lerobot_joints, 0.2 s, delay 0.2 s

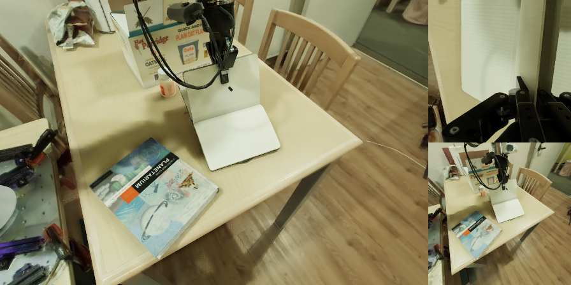R joints 3 24 2 -105 -21 123 23, 625 -10 159, -4 -30 -95, 8 95 -31, 6. Camera 358 -422 508, 31 54 -78, 87 -50 0
{"j1.pos": 3.2, "j2.pos": 23.5, "j3.pos": 1.7, "j4.pos": -105.0, "j5.pos": -21.4, "j6.pos": 123.0, "j7.pos": 23.5, "grip.pos": 6}

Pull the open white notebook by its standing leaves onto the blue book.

{"j1.pos": 1.0, "j2.pos": 12.3, "j3.pos": 1.7, "j4.pos": -102.6, "j5.pos": -17.0, "j6.pos": 110.4, "j7.pos": 17.0, "grip.pos": 0}
